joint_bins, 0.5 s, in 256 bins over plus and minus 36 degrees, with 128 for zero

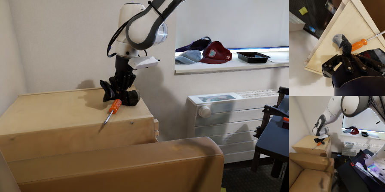R joints 32 57 -9 -82 15 148 13, 689 316 33, 16 7 -98, -3 100 7, 15. Camera 83 883 341, 61 -71 -35, -76 -64 -1

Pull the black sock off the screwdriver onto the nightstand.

129 127 127 128 128 127 129 0
